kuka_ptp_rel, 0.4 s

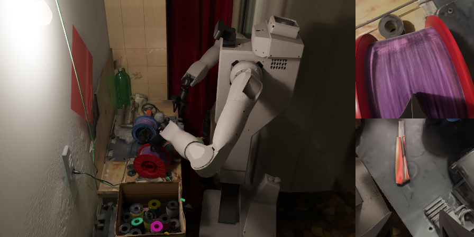R joints -43 -78 81 125 -52 -34 7, 389 -208 199, 26 46 -85, 87 -50 0, 43. L joints 42 65 -75 -121 97 34 -45, 475 196 195, 46 -16 -87, -34 -94 0, 0. Camera 127 1578 1379, 12 -82 -56, -99 -14 0

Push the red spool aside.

R: GRIP(43.7)
L: PTP_REL {A1 0.07, A2 0.25, A3 -0.04, A4 -0.18, A5 -0.57, A6 -0.44, A7 0.67}
